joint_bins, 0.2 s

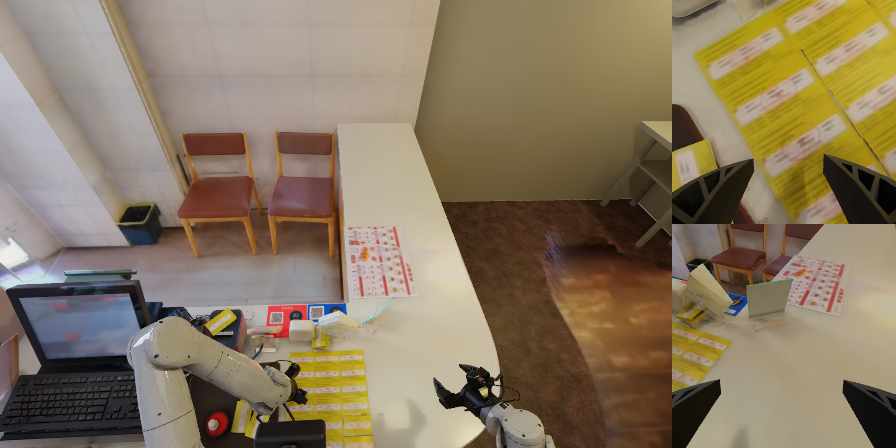R joints 12 56 -6 -128 56 32 48, 264 -418 232, 77 30 -56, 37 -93 2, 89. L joints 148 72 -125 -132 -148 -3 37, 304 48 41, 30 -16 -94, -51 -86 -2, 61. Camera -72 -67 1217, 70 -3 -72, -3 -100 1

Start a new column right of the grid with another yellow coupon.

128 128 128 128 128 128 128 253 121 102 154 119 124 102 128 171
